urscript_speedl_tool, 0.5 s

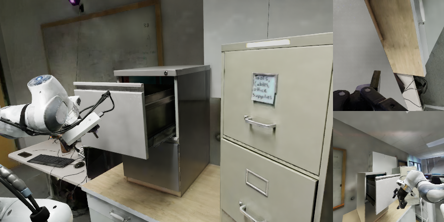R -340 328 856, 12 82 55, -73 45 -52, 87. Camera 735, -1 23 97, 100 5 0

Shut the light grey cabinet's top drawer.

speedl(in_tool([-0.106, 0.009, 0.036, 0.12, -0.12, -0.56]), a=5)
rq_move(0)
